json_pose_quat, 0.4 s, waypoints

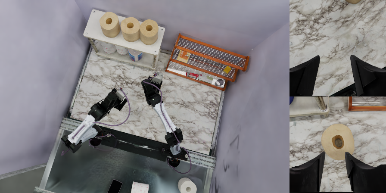R 432 -26 190, 76 -3 -65, -7 -100 -3, 45. L 263 166 228, 61 -34 -72, -48 -88 0, 67. Camera 98 -43 1522, 17 4 -98, 25 -97 0
{"right": {"position": [0.432, -0.026, 0.190], "rotation": [0.001, -0.908, 0.039, -0.418], "gripper": 0.045}, "left": {"position": [0.263, 0.166, 0.228], "rotation": [0.095, 0.897, -0.230, 0.365], "gripper": 0.067}}

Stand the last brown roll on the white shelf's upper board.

{"right": {"position": [0.360, -0.161, 0.213], "rotation": [0.003, -0.935, -0.049, -0.352], "gripper": 0.063}}
